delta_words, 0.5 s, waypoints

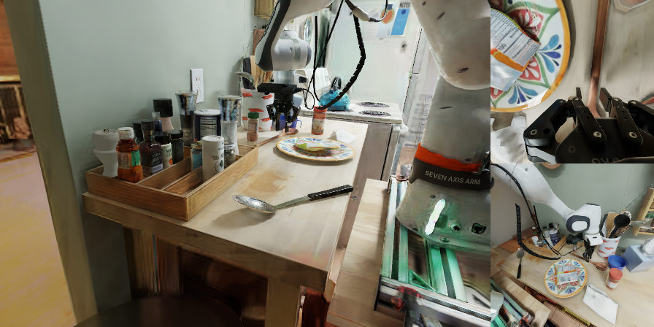R 154 253 1083, 3 100 -2, -82 4 57, 37. Camera 293, 1 35 94, 100 -3 0

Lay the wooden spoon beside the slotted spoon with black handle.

R left 8 down 32 away 8 tipleft 2 open 1
